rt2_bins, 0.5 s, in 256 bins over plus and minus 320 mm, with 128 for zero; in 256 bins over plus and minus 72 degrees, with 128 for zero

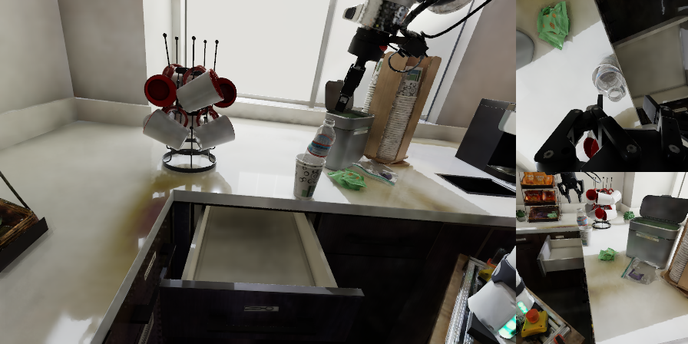R 463 71 291, 22 -3 -98, -39 91 -11, 61. Camera 172 682 369, 60 -69 -41, -71 -69 12

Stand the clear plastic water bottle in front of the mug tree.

0 128 128 128 128 127 127 82
